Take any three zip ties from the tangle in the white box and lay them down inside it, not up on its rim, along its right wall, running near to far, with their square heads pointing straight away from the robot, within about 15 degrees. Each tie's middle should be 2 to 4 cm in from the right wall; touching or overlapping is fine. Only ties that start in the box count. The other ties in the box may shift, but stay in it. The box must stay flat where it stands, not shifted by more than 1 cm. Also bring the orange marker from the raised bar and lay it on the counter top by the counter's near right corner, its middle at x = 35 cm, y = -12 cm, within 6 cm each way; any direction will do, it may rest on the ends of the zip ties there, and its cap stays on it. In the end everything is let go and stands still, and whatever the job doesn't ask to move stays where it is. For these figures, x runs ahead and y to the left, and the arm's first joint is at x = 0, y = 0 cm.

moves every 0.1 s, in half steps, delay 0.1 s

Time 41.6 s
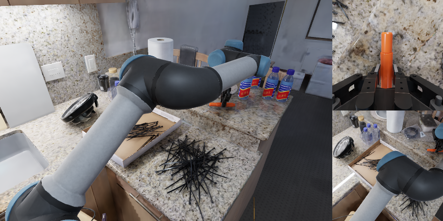C531 R572616465499600500504500600021

R484450478
R492472487
R498482493
R501488498
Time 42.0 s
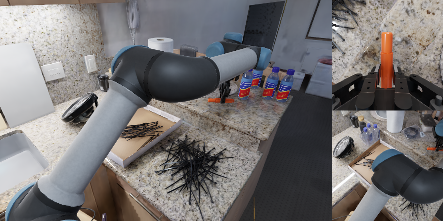C531 R569609461499600500504500600021

R501490498
R501490498
R501490498
R500492500
R500496500
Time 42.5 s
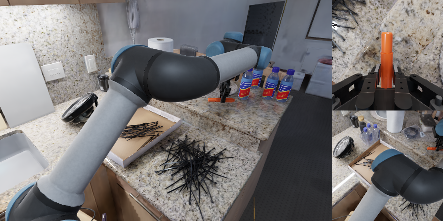C531 R569608461499600500504500600021

hold
hold
R497498488
R491498476500504500490
R477500441500508500490
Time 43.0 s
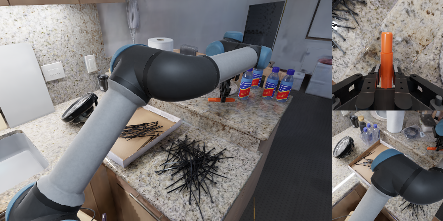C531 R569608460500600501505499600021

R466502418500514500490
R454502384501516498490
R449504370501520498490
R445508357500520500490
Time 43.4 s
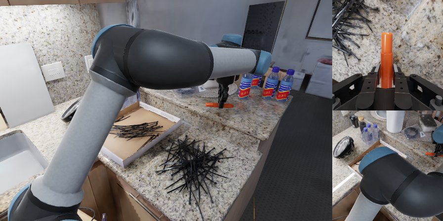C531 R562609444500600501513499599021

R446510358500522500490
R446516358500522500490
R445520359500522500490
R445524359500520500490
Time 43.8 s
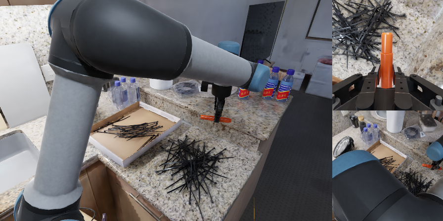C531 R552611418500600501526499597021

R447526361500520500490
R445530359500520500490
R447530361500522500490
R445534359500522500490
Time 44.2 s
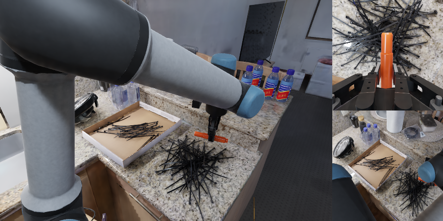C531 R542615392500600501538499593021

R447534361500522500490
R447534361500520500490
R447534361500520500490
R445538362500520500490
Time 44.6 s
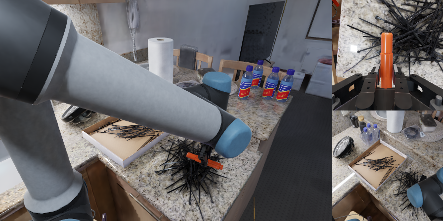C531 R532621367500600501550499587021

R446542365500520500490
R458558392500516500490
R469572417500512500490
R484586461
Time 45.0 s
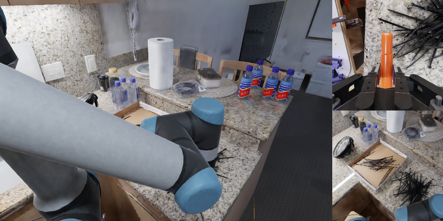C531 R523630345500600501559499580021

R493592482
R500576500
R498554499
R497526500
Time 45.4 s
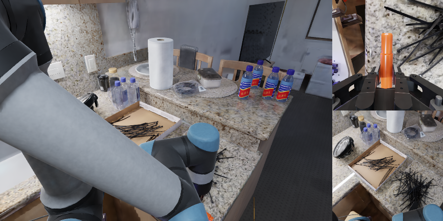C531 R522644341501600501561499579021

R497514500
R497506500500500500515
R497504500500500500515
R497504500500500500515
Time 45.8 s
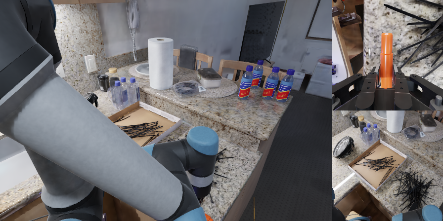C531 R522646341501600501561499579024

R498502499499500502508
hold
hold
hold
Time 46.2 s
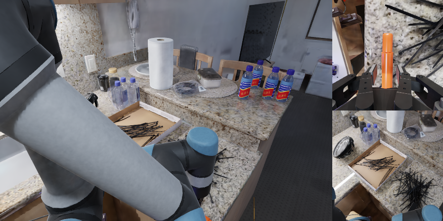C531 R522647341500600501561499579036

hold
hold
hold
R502486501
R502474501
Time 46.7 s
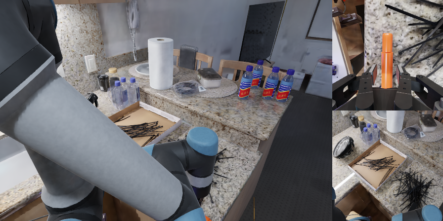C531 R522646341500600501561499579036

R502440501
R500414500
R503394500
R503394500
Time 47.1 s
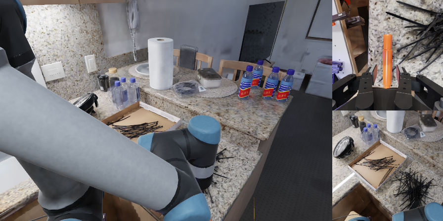C531 R521636341500600500561500579036

R503420500
R503442500
R503476500
R503486500
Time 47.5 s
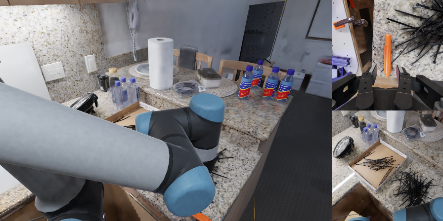C531 R522623341500600500561500579036

hold
hold
hold
hold
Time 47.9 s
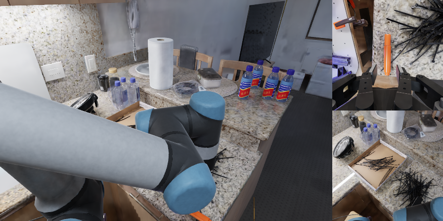C531 R522622341500600500561500579036

hold
hold
hold
hold
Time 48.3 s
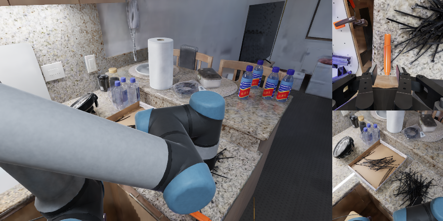C531 R522622341500600500561499579036

hold
hold
hold
hold
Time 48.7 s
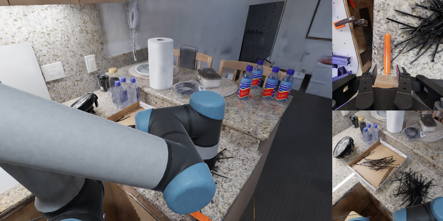C531 R522622341500600500561499579036

done
